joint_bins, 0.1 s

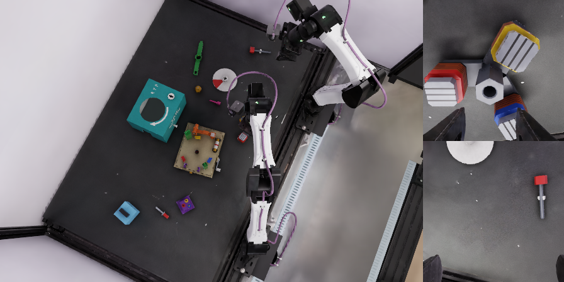R joints -28 70 79 -83 -15 -42, 219 -373 240, 36 10 -93, 27 -96 0, 76. L joints -64 134 124 -79 -1 -52, 200 -107 84, 1 -1 -100, -21 -98 1, 34. Camera 192 275 1369, 9 -20 -98, -90 -43 0

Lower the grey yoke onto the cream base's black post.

128 128 128 128 128 128 221 128 127 122 134 128 126 96
